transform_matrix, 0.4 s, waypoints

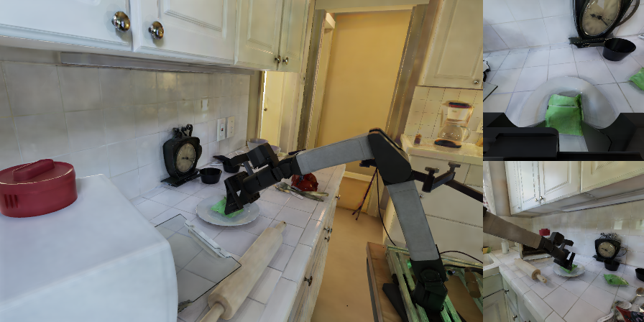R 496 -251 34, 72 -35 -60, -49 -87 -8, 74. Camera 492 520 450, -1 -95 -31, -100 0 6
matrix: 0.491 -0.495 0.717 0.496 -0.356 -0.865 -0.354 -0.251 0.795 -0.081 -0.601 0.034; gripper: 0.074

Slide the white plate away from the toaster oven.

matrix: 0.258 -0.573 0.778 0.460 -0.659 -0.693 -0.292 -0.256 0.706 -0.437 -0.557 0.083; gripper: 0.034
